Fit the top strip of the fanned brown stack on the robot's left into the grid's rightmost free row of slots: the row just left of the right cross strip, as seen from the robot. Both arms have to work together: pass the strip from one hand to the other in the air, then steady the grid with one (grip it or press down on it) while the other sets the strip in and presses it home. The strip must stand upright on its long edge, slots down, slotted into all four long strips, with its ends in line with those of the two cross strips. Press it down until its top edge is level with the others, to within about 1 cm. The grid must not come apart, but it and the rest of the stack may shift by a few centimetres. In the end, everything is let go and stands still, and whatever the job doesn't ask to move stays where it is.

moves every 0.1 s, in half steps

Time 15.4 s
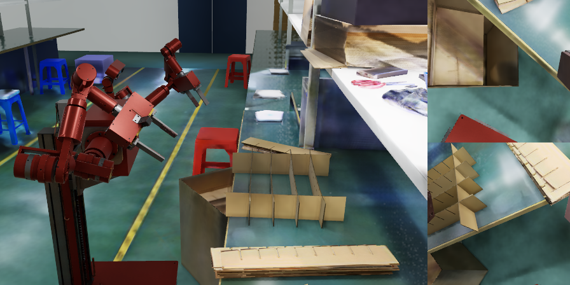C520 R467616562578562503468544416094e400612511 L487644786556583501549468419094e445621837 E500535

B517496503
B518496504
B518496504
B518496504
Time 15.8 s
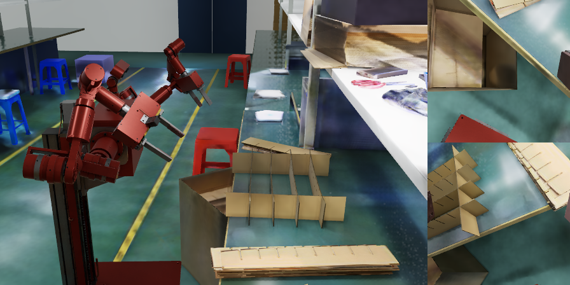C520 R473616562578562503469544416094e406612510 L491644786556583502549468419094e448621837 E500535

B518496504
B518496504
B518497504
B518497504
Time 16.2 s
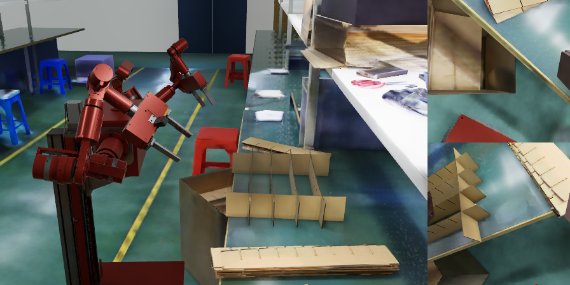C520 R479616562578562504470544415094e412612509 L495644786556583502550468420094e452621836 E500535

B518496503
B517496503
B517496504
B517496504
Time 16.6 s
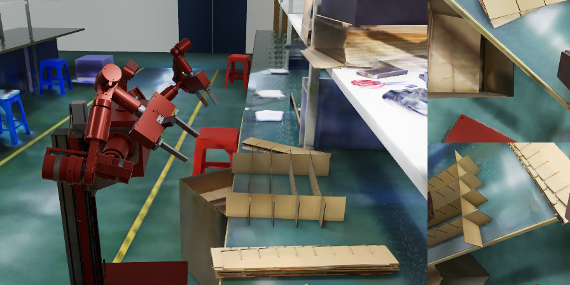C520 R484616561578562504470544415094e418612509 L499644786556583502551468420094e456621836 E500535

B518496504
B518496504
B518496504
B518496503
